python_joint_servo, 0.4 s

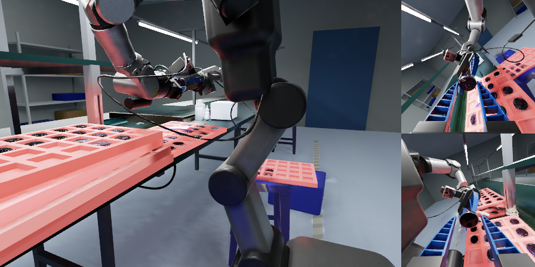R joints -11 -60 36 -106 29 -55 -7, 241 -40 238, 1 100 0, 95 -1 -30, 59. L joints -63 66 -105 -111 -141 45 -56, 242 -21 236, 0 -100 1, -74 0 -67, 44. Camera -201 862 245, 36 -91 -21, -93 -37 0
right.servo_j([-0.188, -1.049, 0.630, -1.846, 0.499, -0.961, -0.118])
right.gripper.move(0.059)
left.servo_j([-1.096, 1.144, -1.829, -1.930, -2.454, 0.785, -0.982])
left.gripper.move(0.044)

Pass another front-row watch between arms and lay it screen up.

right.servo_j([-0.187, -1.048, 0.629, -1.847, 0.499, -0.961, -0.119])
right.gripper.move(0.032)
left.servo_j([-1.091, 1.145, -1.822, -1.930, -2.460, 0.781, -0.987])
left.gripper.move(0.032)
